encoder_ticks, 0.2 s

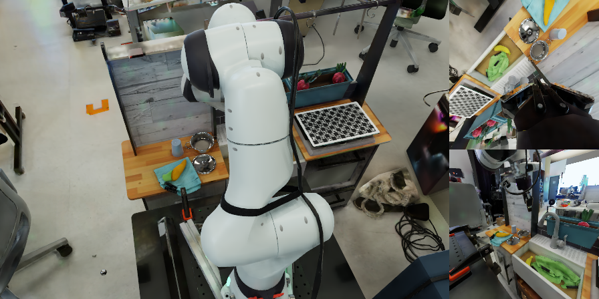R joints 2 31 -6 -121 11 166 25, 638 -53 231, 25 -1 -97, 60 79 15, 2. Camera -274 148 1166, 60 -14 -79, -22 -98 0
2067,2396,1985,675,2177,3941,2330,2

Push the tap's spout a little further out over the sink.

2014,2428,2002,767,2173,3881,2273,2
